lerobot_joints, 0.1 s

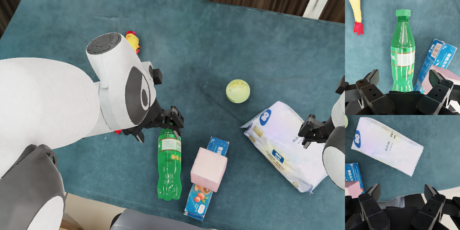R joints 50 -41 -49 -153 -35 118 -2, 369 -256 244, 0 0 -100, -28 -96 0, 75. L joints 8 1 -22 -149 -33 143 -40, 395 105 116, -11 -31 -94, 17 -94 29, 85. Camera 14 6 1037, 43 8 -90, 17 -98 0
{"right_j1.pos": 49.7, "right_j2.pos": -41.4, "right_j3.pos": -49.2, "right_j4.pos": -153.1, "right_j5.pos": -34.8, "right_j6.pos": 118.3, "right_j7.pos": -2.0, "right_grip.pos": 88, "left_j1.pos": 8.2, "left_j2.pos": 0.7, "left_j3.pos": -21.8, "left_j4.pos": -149.3, "left_j5.pos": -33.0, "left_j6.pos": 143.1, "left_j7.pos": -40.1, "left_grip.pos": 100}

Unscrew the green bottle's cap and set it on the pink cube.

{"right_j1.pos": 49.7, "right_j2.pos": -41.4, "right_j3.pos": -49.2, "right_j4.pos": -153.1, "right_j5.pos": -34.8, "right_j6.pos": 118.3, "right_j7.pos": -2.0, "right_grip.pos": 88, "left_j1.pos": 8.0, "left_j2.pos": 2.1, "left_j3.pos": -22.1, "left_j4.pos": -149.3, "left_j5.pos": -33.2, "left_j6.pos": 144.3, "left_j7.pos": -39.9, "left_grip.pos": 100}
